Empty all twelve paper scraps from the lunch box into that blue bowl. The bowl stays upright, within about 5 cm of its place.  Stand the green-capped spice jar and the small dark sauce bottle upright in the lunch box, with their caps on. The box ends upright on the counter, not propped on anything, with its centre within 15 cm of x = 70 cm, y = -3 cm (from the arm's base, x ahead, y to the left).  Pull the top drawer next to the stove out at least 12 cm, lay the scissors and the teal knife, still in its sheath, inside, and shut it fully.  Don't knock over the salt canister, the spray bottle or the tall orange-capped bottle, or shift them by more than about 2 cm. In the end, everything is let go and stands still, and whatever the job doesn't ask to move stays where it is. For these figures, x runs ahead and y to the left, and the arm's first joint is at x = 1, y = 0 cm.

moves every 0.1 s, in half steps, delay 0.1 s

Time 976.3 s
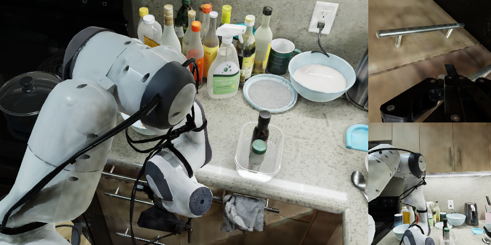C547 R466754412451568554416447490004e478594359

R485440433489500502540
R481408409480500504530
R480388404470500507540
R482380409465498505540
R490410425470500500540
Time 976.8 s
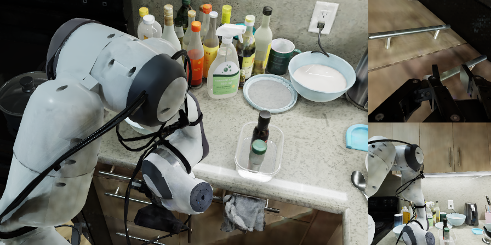C547 R464745407448569550418443493039e474588355

R492442438478500497540
R489474446484500497535
R487496447486498497525
R487508451486496497515
R490508454486496497505
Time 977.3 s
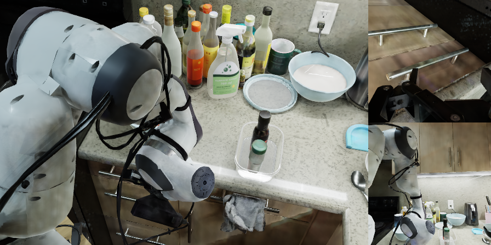C547 R463735402447572545418442497089e467578346

R493504466490498499500
R498498480494500498500
R501494492
R503494497
R502496501
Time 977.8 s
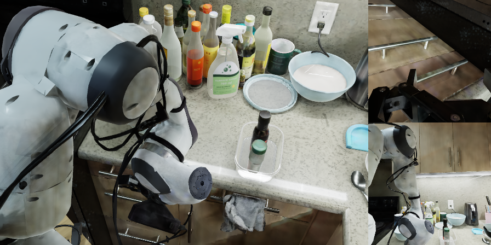C547 R462736398448575541418443499089e466577346

hold
hold
hold
hold
hold
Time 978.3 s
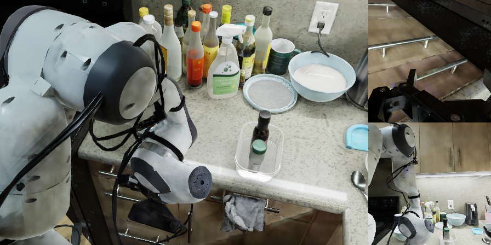C547 R463735398448575542418443499089e465577345

hold
hold
hold
hold
hold
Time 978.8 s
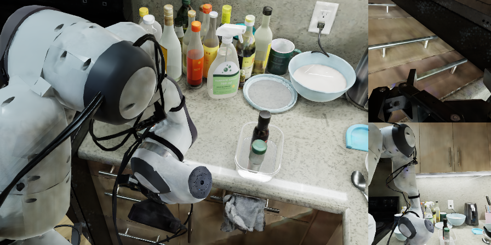C547 R463735398448575542418443499089e465577345

hold
hold
hold
hold
hold
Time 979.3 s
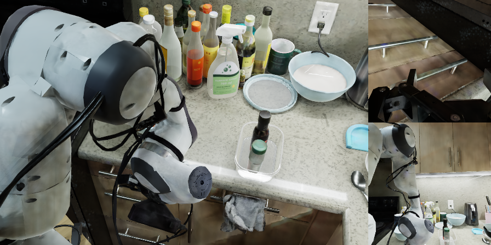C547 R463735398448575542418443499089e465577345

hold
hold
R503500503
R502500505
done
